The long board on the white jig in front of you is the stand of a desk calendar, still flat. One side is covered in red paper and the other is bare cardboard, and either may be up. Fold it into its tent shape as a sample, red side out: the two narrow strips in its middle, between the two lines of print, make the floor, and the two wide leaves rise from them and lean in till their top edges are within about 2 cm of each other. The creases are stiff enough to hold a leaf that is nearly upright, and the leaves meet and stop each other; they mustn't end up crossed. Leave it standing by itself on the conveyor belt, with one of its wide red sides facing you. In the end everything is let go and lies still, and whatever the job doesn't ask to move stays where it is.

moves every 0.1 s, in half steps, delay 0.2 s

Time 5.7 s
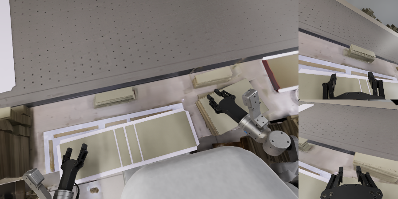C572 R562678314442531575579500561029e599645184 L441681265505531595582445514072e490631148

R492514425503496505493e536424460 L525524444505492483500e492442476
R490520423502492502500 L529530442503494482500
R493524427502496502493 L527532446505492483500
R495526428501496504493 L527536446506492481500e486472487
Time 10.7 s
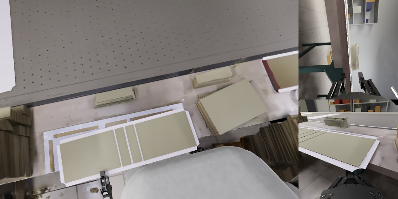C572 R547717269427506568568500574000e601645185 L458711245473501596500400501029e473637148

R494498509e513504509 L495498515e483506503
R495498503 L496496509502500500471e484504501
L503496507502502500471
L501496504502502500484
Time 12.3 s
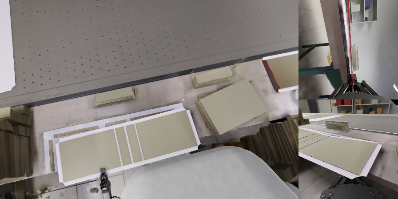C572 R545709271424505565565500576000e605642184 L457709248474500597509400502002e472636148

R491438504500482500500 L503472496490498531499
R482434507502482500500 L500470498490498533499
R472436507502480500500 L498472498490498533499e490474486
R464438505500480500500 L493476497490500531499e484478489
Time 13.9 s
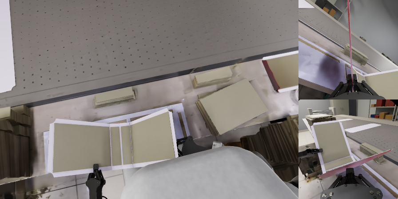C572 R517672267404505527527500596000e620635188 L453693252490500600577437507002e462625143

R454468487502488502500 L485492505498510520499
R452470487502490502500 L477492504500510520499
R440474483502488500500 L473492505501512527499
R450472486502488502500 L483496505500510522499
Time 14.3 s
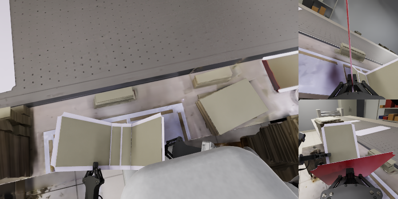C572 R507668263402506518518500598000e618640191 L452691254502499600586450498002e458625143

R447474488502488502500 L489496504500510520499
R437476488500486502500 L491494504501514525499
R449478490499488504500 L489496504502512521499
R448482496502488502500 L491498502504510521499
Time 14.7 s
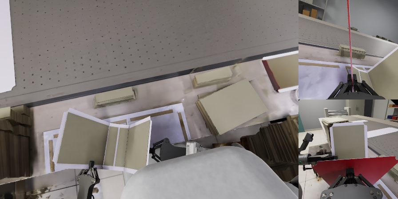C572 R495664260401506509509501600000e614647195 L451690255512500599593466488002e454625144

R436486494502486500500 L496496501505514527499
R453484499502490502500 L494496501503510519499
R453488503500488502500 L494500499505508519499e508510501
R438494505500484500500 L498504498507510528499e516516503
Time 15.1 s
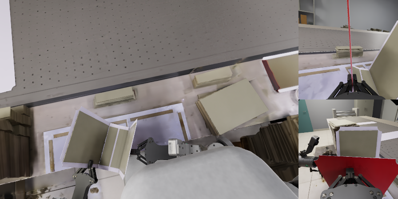C572 R485660259400505501501500600000e606656202 L450689256521500598596481479002e452625145

R454490506502490502500 L494504499505504517499
R460494509502490502500 L494506499505502515499
R449500509500486500500 L496510497508504524499
R450498515502488500500 L496514497506502523499
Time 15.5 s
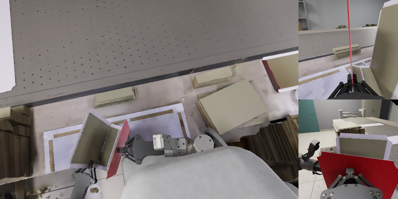C572 R475660260400505492492501600000e598663211 L452690255529500596596497471002e454628145

R459498515502488500500 L496514497506500520499e540526504
R463504513500490500500e477518557 L500512498506500513499e544526504
R463504513500494502500e482514554 L498510500504498511499
R478506506 L496506499503496507499
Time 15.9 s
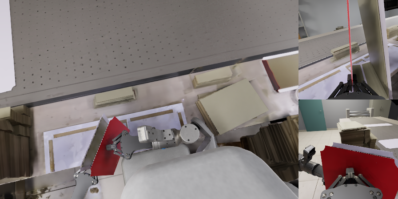C572 R467660262401505484484500599000e592667219 L453693255532500595594511469002e458631146

R493512503 L494504499
R500520500 L496504499
R502524500 L496504499
R502520500e516500513 L496504497
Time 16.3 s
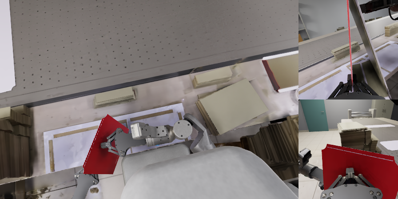C572 R464662263402504482482499598000e591668225 L453693255531499595594515470002e462634147

R502516500e515500515 L498504498e520508502
R502518498 L498504498e524508503
R502518500 L498504498
R502518500
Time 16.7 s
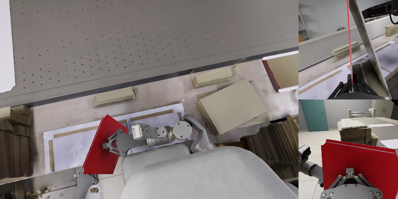C572 R464665263402504482482500598000e592668226 L453693255530499595594515470002e464635147

R502518498
R502512498
R502508500
R500504500e507500507 Le516506503
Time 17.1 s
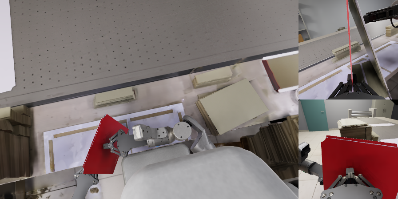C572 R464667263402505482482500598000e593668226 L453693255530499595594515470002e465635147

Re507500507 Le514506503
hold
hold
hold
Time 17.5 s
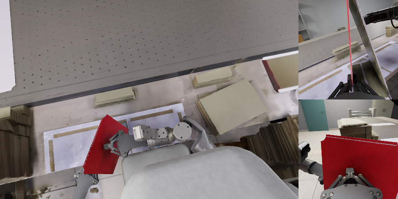C572 R464668263402505482482500598000e594668227 L453693255530499595594515471002e466636147

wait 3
R527500509 L500504498498500500521
R552500518 L500504498498500500520
R565500522 L492504476500500500518
R563498522 L486508455500500498507
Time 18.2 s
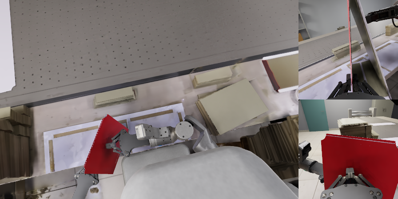C572 R469668265402505482482500598000e597667227 L453694255530500595594515470019e465635147

R562496526500504498514 L487514451497500493507
R563494530501506496507 L492514456496500489500e503494496
R563492532501506496513 L502514470495500481500e508500500
R562492536500506498508 L499512482495494475500
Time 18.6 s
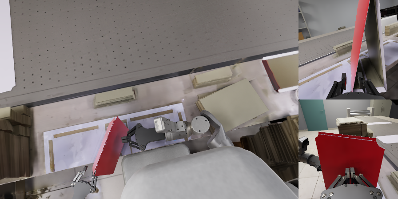C572 R481668270401505484484501599005e605665226 L450696247530499595595512471027e463633146

R539496522500504498506 L505506493497498485500
R538496524502506498513 L511506494495500481500
R551490534500506498512 L511506496494498468500
R538494526501504496507 L511508496494498478500
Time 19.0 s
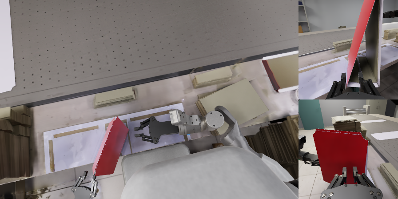C572 R492666276401507488488501599019e612661225 L450698243527498596596495473029e463633146

R538492526503506496513 L511508496494498478500
R551488534500508498512 L511506496494496468500
R540494526500506498507 L513504496496498479500
R538494526500506498513 L513506496496498479505
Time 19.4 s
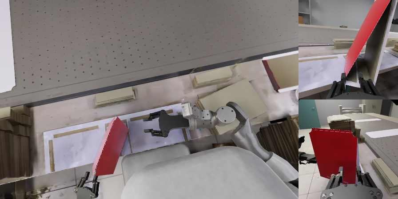C572 R501665283401509493493501600037e616659225 L451699243523497597594474477029e461632146

R551490534500506498512 L511508496494496468505e476492499
R538494526503506496507 L511506498496500479500e469492500
R540496526501506496513 L513506496496500479500
R551492534501508496512 L511508496494496468500
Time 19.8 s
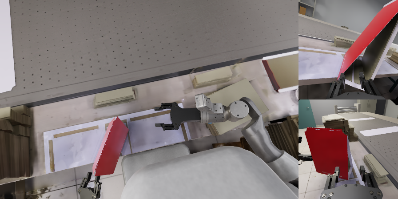C572 R510664289401511498498500600049e620656225 L453701242521497598589459479033e459631146

R540496528501506496507 L511506496496498479500
R538496526500506498513 L511504496496498479500
R547492533500506498512 L511506498493496470500e482494501
R540496528501506496507e525480507 L511506496496498479500e479494502
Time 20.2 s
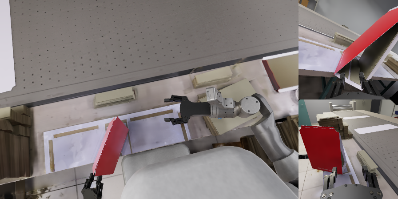C572 R518662295401512502502500600064e624653225 L454702242517496598580442484033e457631146

R518498512e521484506 L513506496495500475500
R504500499 L513508496492496466500
L515508497493496464505
L515506497495496462505
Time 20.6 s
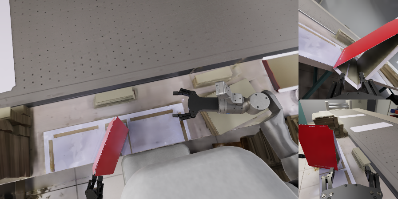C572 R523662299401514505505500600071e626651225 L456704241514498599567426489033e455630146

L515506497495494464500
L515508497497490465500
L515508499498486465500
Re511492506 L515510499500482467500
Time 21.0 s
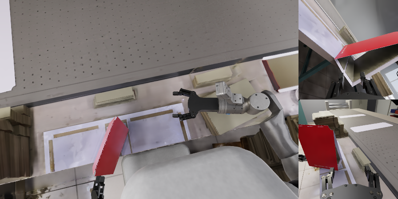C572 R523662299401514505505500600071e627651226 L458706240508499600545411496038e457631146

Re511492508 L514508501504478470500
R499504496 L516508501504478470500
L512504502501488482500
L508504501503488486500
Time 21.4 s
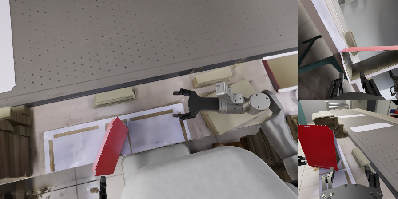C572 R523662299401514505505500600071e628650226 L460708239493498600524403500038e463633146

L506506501504482480500
L512506502502484480500
L512504502502484480500
L510506502502482478500
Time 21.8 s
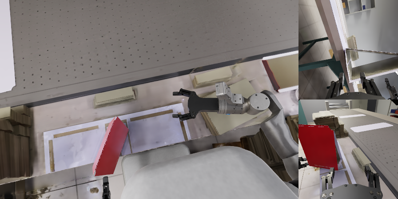C572 R523662299401514505505500600071e628650226 L462710239483499599512401501038e469634146

L510504502503486482500
L506502503501494492500
L502498502
L502498502
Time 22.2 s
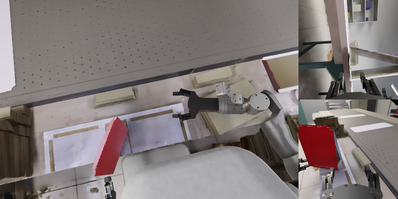C572 R523662299401514505505500600071e628650226 L463711239474500597501400501038e473635147

L502496502
L500498502
L500498502
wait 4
L494502523
L486502540
L487496538
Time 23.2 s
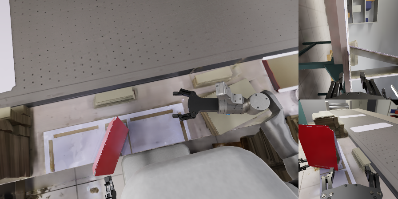C572 R523662299401514505505500600071e628650226 L463711240474501597500400501038e473635147

L488498532502498500494
L488500530502498500494
L489498528
L490498520
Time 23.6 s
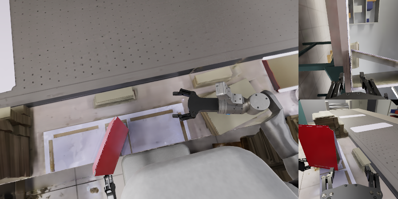C572 R523662299401514505505500600071e628650226 L461711247473501596499400500033e473637148

L493498517502500502493
L493498515502500502493e485506503
L493498515e483506503
L497498518
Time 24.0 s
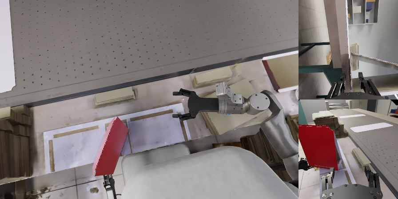C572 R523662299401514505505500600071e628650226 L460711251472500596500400500026e472639150

L495498517
L496498511
L497498506500500500474
L497500504500500500474
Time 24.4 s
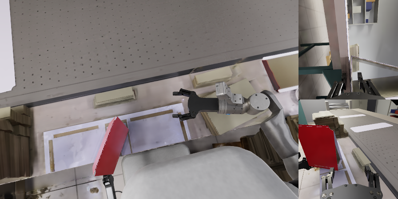C572 R523662299401514505505500600071e628650226 L459711253473500596500400500026e471640150

L498498502500500500487
hold
hold
hold
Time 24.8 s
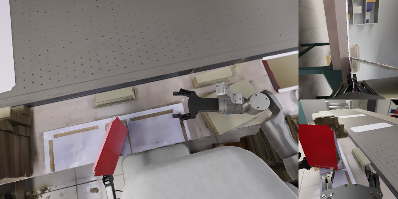C572 R523662299401514505505500600071e628650226 L459711254473500596499400500002e471640150

hold
hold
hold
hold
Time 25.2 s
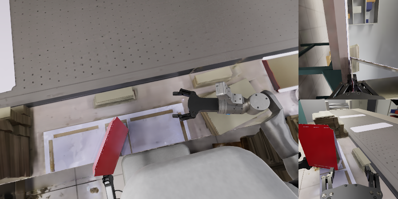C572 R523662299401514505505500600071e628650226 L459711254473500596500400500002e470639149

R495498517498508500493 L499472506500502502499
R487496534498516498493 L498442512498504502499
R487492526500512498495 L498448510
R489490524500510500490 L499450514498504502499
R488494532500514498491 L500442522496506501499
R487494526500512498495 L498446520
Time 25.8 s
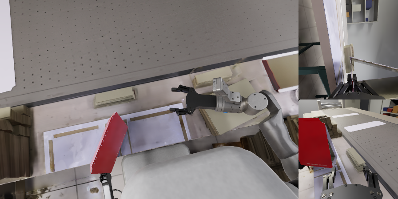C572 R521661305402516514515501599061e626652226 L459701256475502597500400502002e468633146

R487490524500512500491 L499452528500508502499
R488492532500516498491 L498450540496510501499
R487492528500512498495 L497450538498508502499
R487490526500512500491 L498456542499510504499
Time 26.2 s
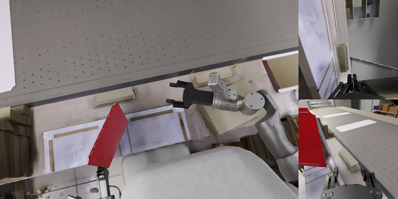C572 R519661311405518525526501597049e624654226 L458690263480504598501400505002e463628144

R488492530500516500492 L496460552495514503499
R487492526500512500495 L496458554498512502499e479504504
R487490526500512498490 L495464560499512504499e482518511
R488490532500514498491 L492474566497516504499
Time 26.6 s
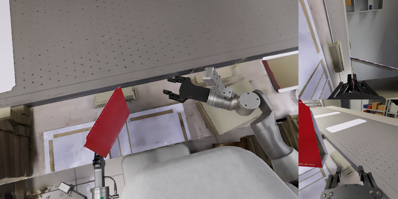C572 R517660317408518534535502594041e620656227 L458682272489507599503400507002e457627144

R487490528502512500495 L492474566499516504499
R487492528500514498491 L491478568499516506499
R487492528500514498491 L492484572499516504499
R485488528502512500495 L491482571499516504499e466546540
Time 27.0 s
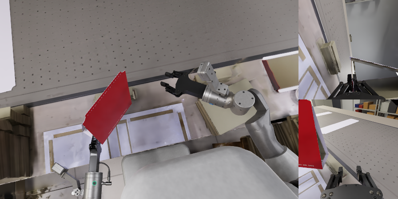C572 R515660324413521544545501589030e616659228 L457680285500511599506401511002e450633149

R487490528500514500491 L491488571497516506499
R488492530498514498491 L488488573499516506499
R487490528500512498494 L490488573499518506499
R486488530502512500492 L492490574497518506499
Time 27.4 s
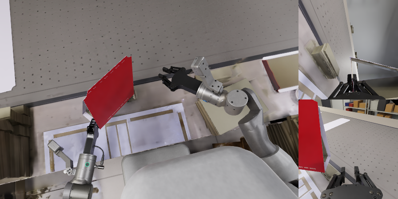C572 R513659330418522553554501584017e611662230 L456678299512513598510401512002e442641158

R486490530500514500493 L492490576499516506499
R488494530498514498500 L494492572499516504499e470540570
R487494528500512500490 L499496571497518504499
R486494530500512500490 L500496575499518506499
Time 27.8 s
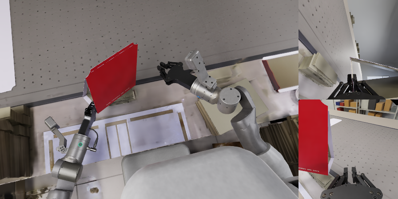C572 R510658336424523561562500578009e605665232 L455677313524517596514402513002e433649171

R487496528498510498500 L500496573499516506499
R487494528500508500500 L505498572499516504499
R488496530500508500500 L508498575499516504499
R488500530500508500500 L507500573497516504499
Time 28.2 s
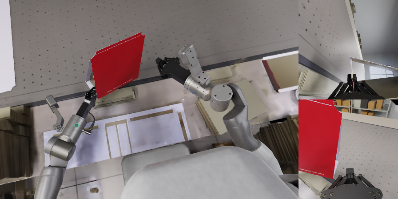C572 R508657342429524566568500573000e599667235 L456677327536519591519403513002e428654187

R486498530500506500500 L509500573499516504499
R486500530500506500500 L510502575499516506499
R489498528500506498500 L513504572499516506499
R489500528500506500500 L513506572499516504499
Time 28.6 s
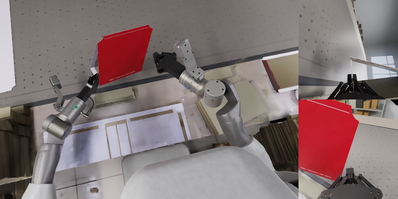C572 R506658348433525570572500569000e594668239 L458679341546523586524404513002e425657205

R486500532500506500500 L515510572497518504499
R487502528 L512506563499514504499
R486500530500504500500 L513512561499512504499e519496581
R487500536500506500500 L519526561497516504499
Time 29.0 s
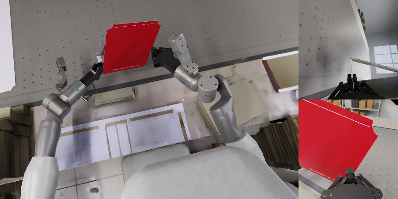C572 R504659353435525572574500567000e589669243 L461681354555525579529405511002e426657222

R489498526 L514516545500510502499
R489498526500504500500 L511520541500508502499
R487500534500506498500 L517534542499512504499
R490498522e501494527 L512522531498508502499
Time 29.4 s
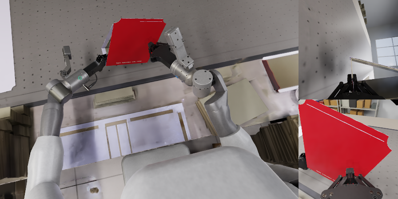C572 R502659359438526574577500564000e586668247 L464687363561528574532406508002e429654237

R492498521e509492528 L507518526500506502499
R495500528 L510526524500508502499
R494496523 L509522518
R494496519 L505516515
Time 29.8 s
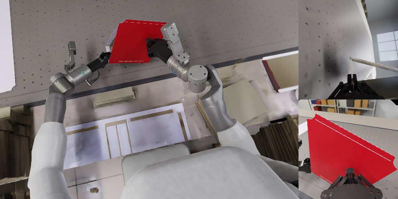C572 R500660365440526575578500563000e585667252 L467693368566529569534406507002e432651246

R494496519500502502500 L504520513500504502499
R494496519 L506520511
R497494516e508494520 L502510511
R499496514e514492521 L501502506
